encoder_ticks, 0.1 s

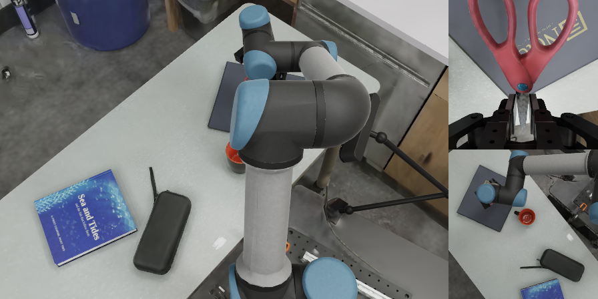R joints -238 -62 96 -119 -105 -40, 373 -474 164, -28 -5 -96, -29 -95 14, 13. Camera 51 342 1304, 26 -43 -86, -85 -52 0
-664,1345,3143,699,851,1595,13

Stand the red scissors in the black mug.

-659,1315,3172,679,862,1641,0
